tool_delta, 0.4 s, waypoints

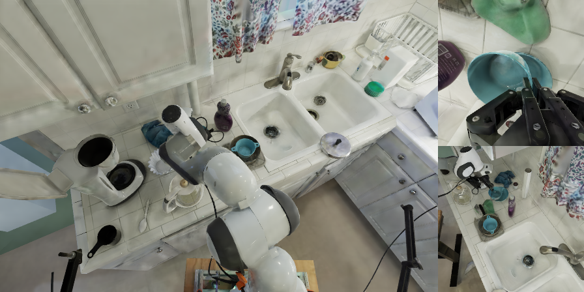R -144 894 564, 6 95 31, -76 24 -60, 4. Camera 1205, -1 86 51, 100 1 0

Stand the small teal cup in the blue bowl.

R464525527506507513496
